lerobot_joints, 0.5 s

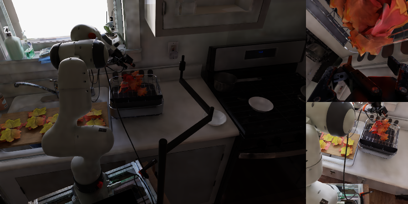R joints -22 32 -5 -88 -45 122 56, 608 -438 200, -12 -64 -76, 80 38 -46, 76. Camera -635 10 936, 71 -35 -61, -44 -90 1
{"j1.pos": -21.5, "j2.pos": 31.9, "j3.pos": -4.8, "j4.pos": -87.6, "j5.pos": -44.9, "j6.pos": 122.3, "j7.pos": 56.0, "grip.pos": 87}

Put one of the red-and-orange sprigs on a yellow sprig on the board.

{"j1.pos": -21.0, "j2.pos": 39.9, "j3.pos": -8.7, "j4.pos": -82.4, "j5.pos": -47.9, "j6.pos": 125.9, "j7.pos": 63.4, "grip.pos": 88}
